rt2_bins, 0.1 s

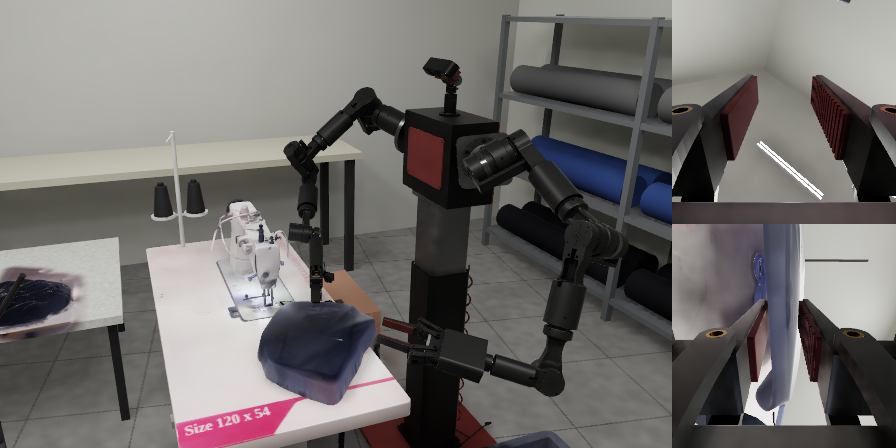R 467 221 67, 31 93 -21, 6 20 98, 22. L 442 643 201, 81 -55 20, 59 75 -31, 41. Camera 936 1678 870, -32 -88 -34, -94 34 0

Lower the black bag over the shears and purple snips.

0 129 128 124 121 130 128 169 128 128 128 128 128 128 130
